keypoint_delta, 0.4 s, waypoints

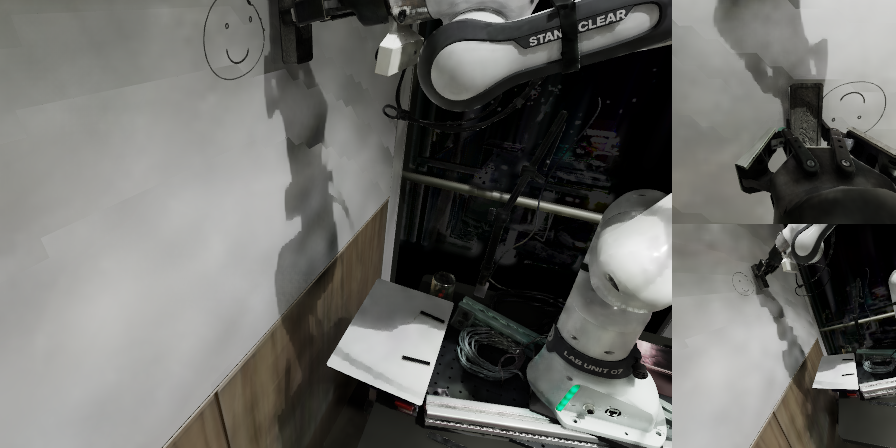R -61 46 687, -86 22 46, -48 0 -88, 51. Camera 717, 0 54 84, 100 0 0

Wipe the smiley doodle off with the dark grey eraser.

R480496511480499463518499532
